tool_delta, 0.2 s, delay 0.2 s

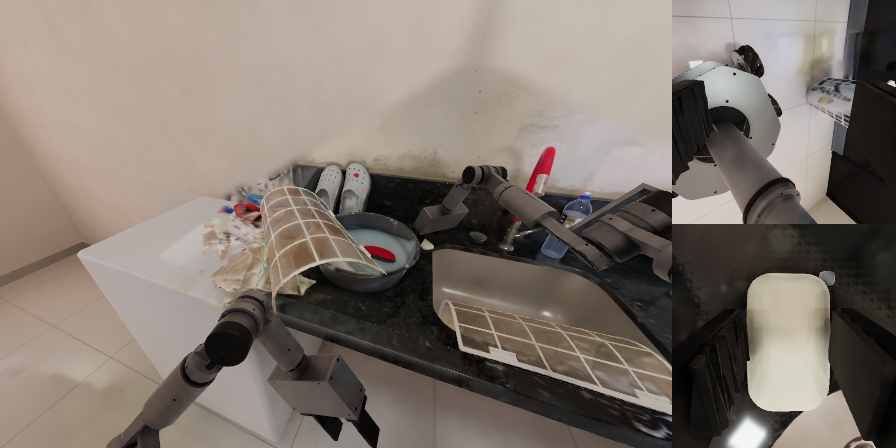R 324 454 685, -10 92 37, 94 -3 33, 42. L 34 519 167, 54 81 -23, 75 -59 -29, 72. Base. Camera 477, 0 50 87, 100 -1 0

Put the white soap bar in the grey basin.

R501498491501500499458 L500500500500500500500
